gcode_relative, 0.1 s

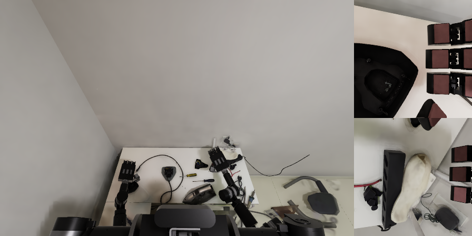R 621 -274 147, 41 72 -57, 89 -45 7, 66, tips -27 91 162, -18 158 184, -23 181 160, -21 200 131. L 524 413 92, 46 -64 -62, -68 -70 21, 18, tips -17 -101 154, -33 -114 134, -39 -136 113, -38 -153 86. Camera -51 12 1410, 68 2 -73, 1 -100 -2

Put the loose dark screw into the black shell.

T1 G91 G1 X0.0 Y0.0 Z0.0 A0.0 B0.0 C0.0 S65.1
T2 G91 G1 X0.6 Y-0.4 Z0.0 A-0.4 B0.1 C0.0 S16.7
